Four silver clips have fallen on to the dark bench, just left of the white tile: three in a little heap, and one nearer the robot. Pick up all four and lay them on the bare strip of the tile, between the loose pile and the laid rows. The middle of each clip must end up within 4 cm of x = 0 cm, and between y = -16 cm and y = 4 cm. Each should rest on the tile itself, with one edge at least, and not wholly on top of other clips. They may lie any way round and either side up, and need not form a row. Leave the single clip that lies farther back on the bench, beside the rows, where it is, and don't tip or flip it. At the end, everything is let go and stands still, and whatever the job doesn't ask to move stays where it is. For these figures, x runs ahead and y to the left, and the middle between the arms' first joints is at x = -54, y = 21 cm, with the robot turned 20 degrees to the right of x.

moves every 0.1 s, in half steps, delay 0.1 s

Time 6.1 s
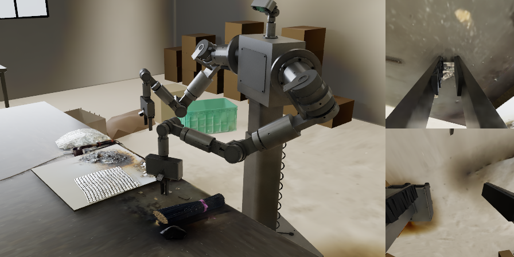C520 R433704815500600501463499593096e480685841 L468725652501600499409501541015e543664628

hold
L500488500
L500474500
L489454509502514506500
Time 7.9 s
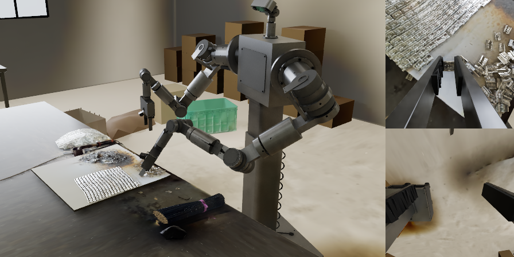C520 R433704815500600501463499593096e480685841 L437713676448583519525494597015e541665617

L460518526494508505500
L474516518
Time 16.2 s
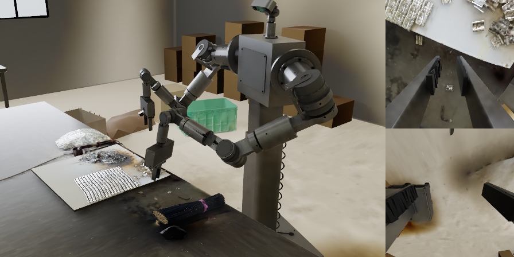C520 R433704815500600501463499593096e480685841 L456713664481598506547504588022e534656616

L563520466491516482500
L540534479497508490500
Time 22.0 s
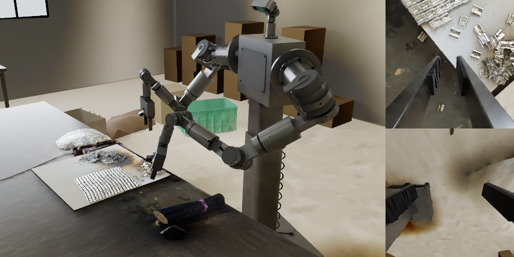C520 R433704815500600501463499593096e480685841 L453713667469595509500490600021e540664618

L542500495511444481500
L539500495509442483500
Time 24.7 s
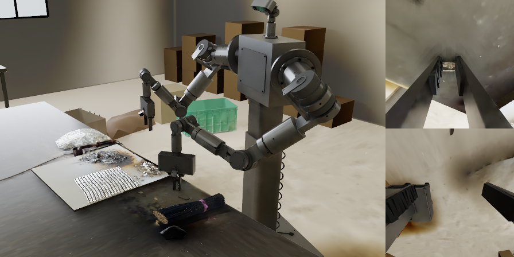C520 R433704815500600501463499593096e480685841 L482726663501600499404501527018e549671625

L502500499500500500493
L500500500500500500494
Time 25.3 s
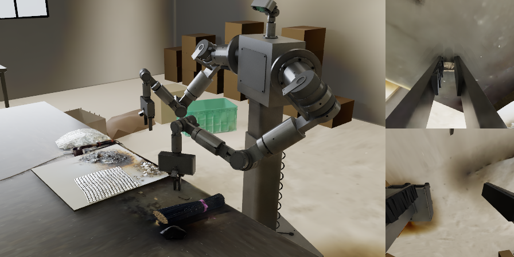C520 R433704815500600501463499593096e480685841 L482726662501600499404501527015e549671625

hold
hold
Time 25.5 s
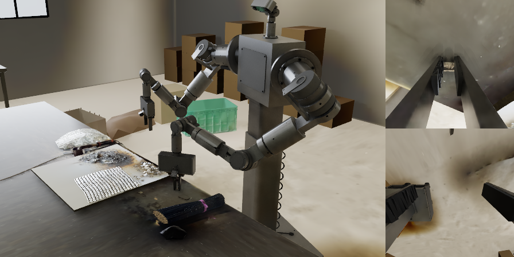C520 R433704815500600501463499593096e480685841 L482726662501600499404501527015e549671625

L500486500
L500474500
L488456504502518506500
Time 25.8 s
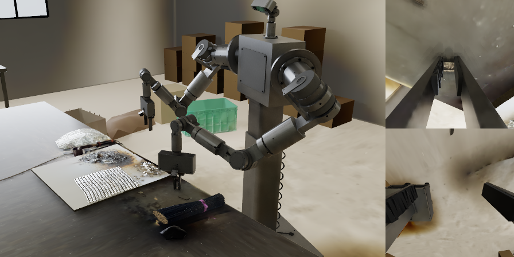C520 R433704815500600501463499593096e480685841 L482724662501600499404501527015e548670624

L478440507504536512500
L465454510504546518500
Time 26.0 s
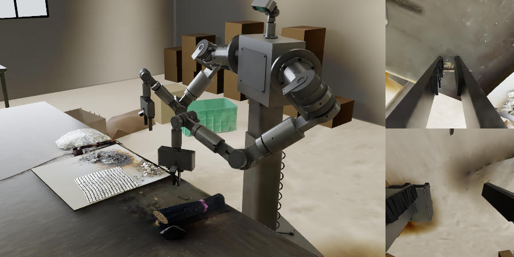C520 R433704815500600501463499593096e480685841 L480718663498600501407498536015e547669624

L453472514502556522500
L453484514497558522500e483488462
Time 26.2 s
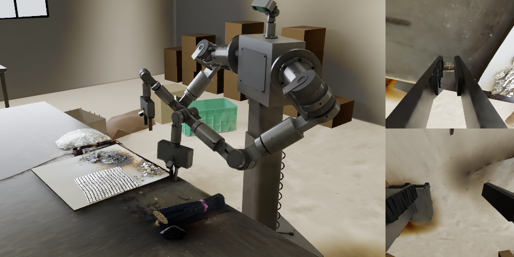C520 R433704815500600501463499593096e480685841 L477715664492600503413492549015e546669622

L454494513497558522500e488492461
L455498510496558524500
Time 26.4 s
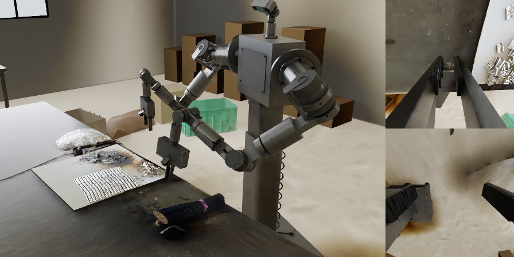C520 R433704815500600501463499593096e480685841 L470713667482598506433484572015e543667617

L456500512494556525500
L454500513490554526500
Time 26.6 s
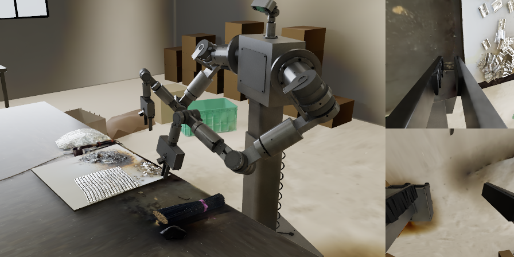C520 R433704815500600501463499593096e480685841 L465713668474596509453479586015e543667614

L454500513487554525500
L448502515485554527500
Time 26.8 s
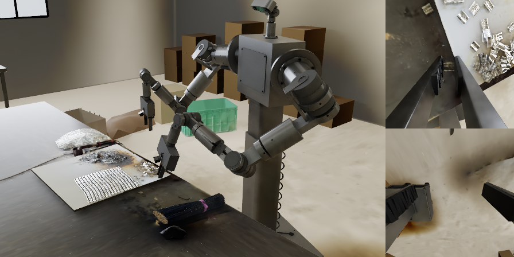C520 R433704815500600501463499593096e480685841 L459713670467594511475479595015e542666611

L440504517484552528500
L447512516489534519500
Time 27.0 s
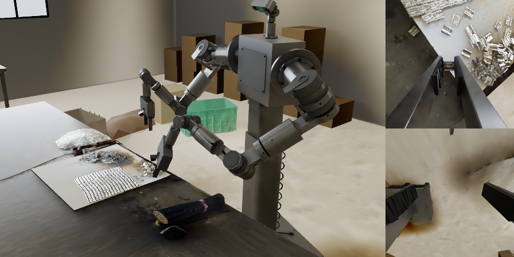C520 R433704815500600501463499593096e480685841 L453713672459590514497483599015e541665609

L454518513495514506500
L472516509497506502500
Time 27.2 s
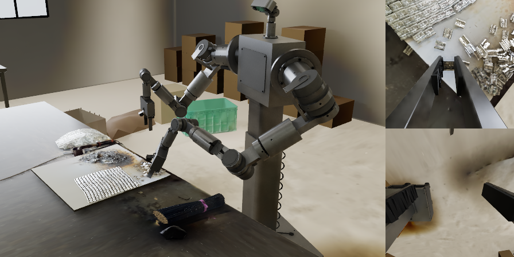C520 R433704815500600501463499593096e480685841 L447715674456588516508487599015e539663609

L487514505
L494510502500500500514
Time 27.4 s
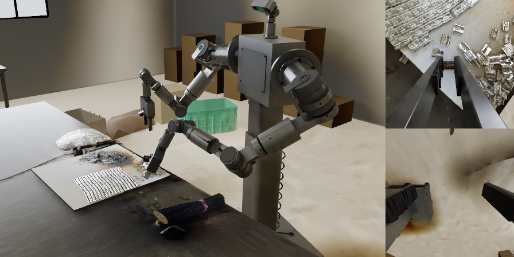C520 R433704815500600501463499593096e480685841 L444716674455588515510488599015e538662611

L500502500500500500506
hold
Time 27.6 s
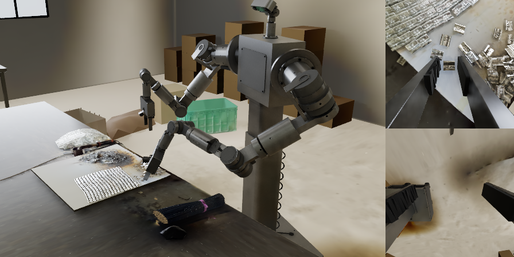C520 R433704815500600501463499593096e480685841 L444717675455588515510488599024e538662611

hold
hold
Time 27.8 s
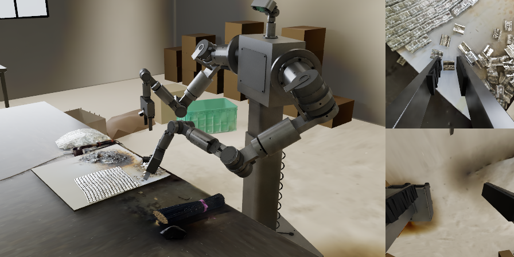C520 R433704815500600501463499593096e480685841 L444717675455588516510488599021e538662611

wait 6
L506488498
L510476497
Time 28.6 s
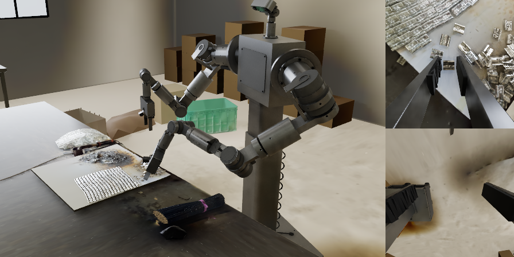C520 R433704815500600501463499593096e480685841 L444717675455588516510488599021e538662611

L516458488497500490530
L521440478493500478530
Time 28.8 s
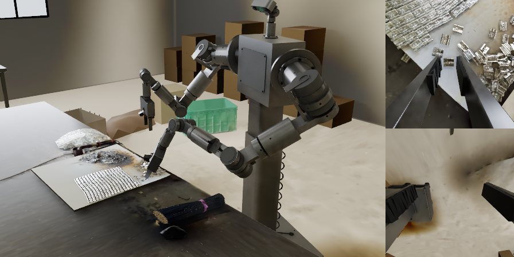C520 R433704815500600501463499593096e480685841 L446713673457589515510488599033e537661610

L510438477490500477540
L502444476491500479538
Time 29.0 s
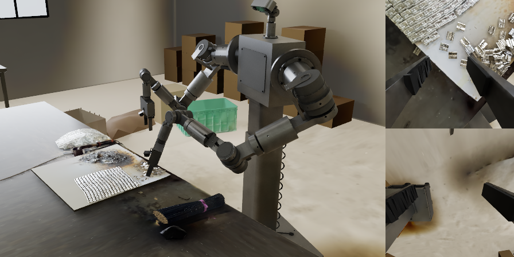C520 R433704815500600501463499593096e480685841 L448707671466593511508491599064e533655611

L499462483495500487514
L497474490498500494500
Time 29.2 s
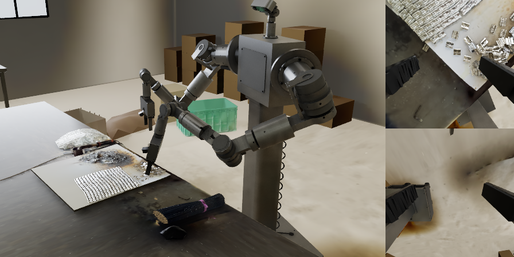C520 R433704815500600501463499593096e480685841 L449702668473596508508494599088e529650613

L499488496
hold
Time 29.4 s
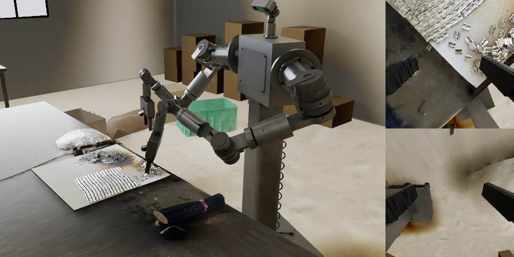C520 R433704815500600501463499593096e480685841 L449700667475597508508494600090e528648613

hold
hold
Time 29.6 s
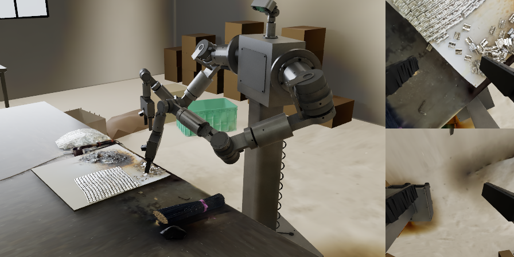C520 R433704815500600501463499593096e480685841 L449700667475597508507494600090e528647613

hold
hold
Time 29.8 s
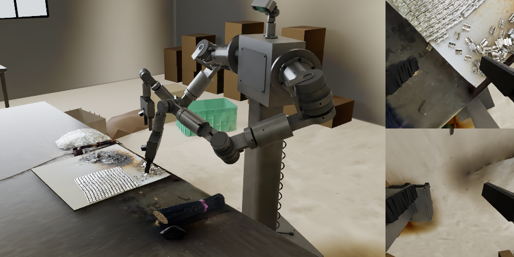C520 R433704815500600501463499593096e480685841 L449700667475597508508494600090e528647613

hold
hold
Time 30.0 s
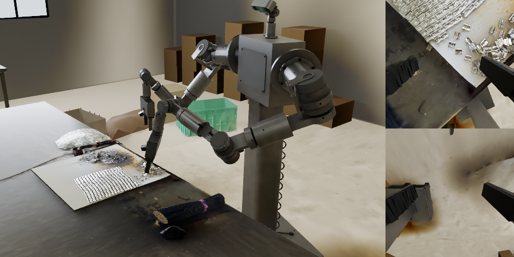C520 R433704815500600501463499593096e480685841 L449700667475597508508494600090e528647613

hold
hold
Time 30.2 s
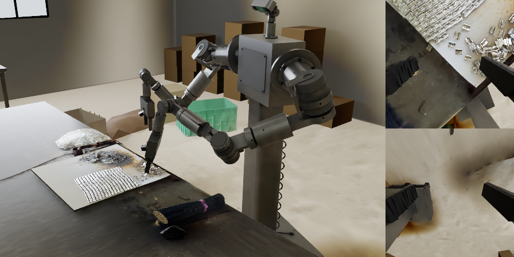C520 R433704815500600501463499593096e480685841 L449700667475597508508494600090e528647613

hold
hold
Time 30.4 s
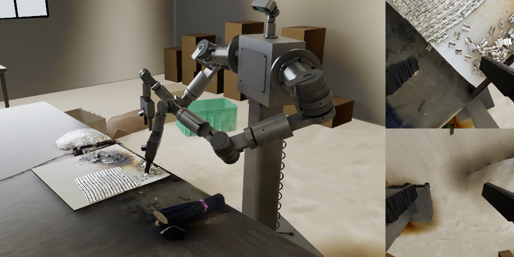C520 R433704815500600501463499593096e480685841 L449700667475597508508494600090e528647613

hold
hold
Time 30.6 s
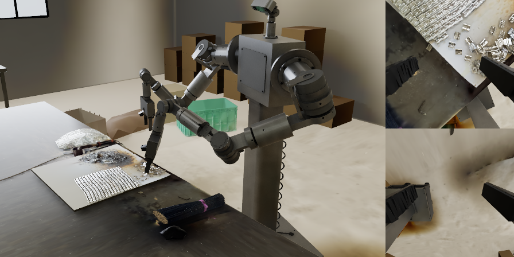C520 R433704815500600501463499593096e480685841 L449700667475597508508494600090e528647613

done
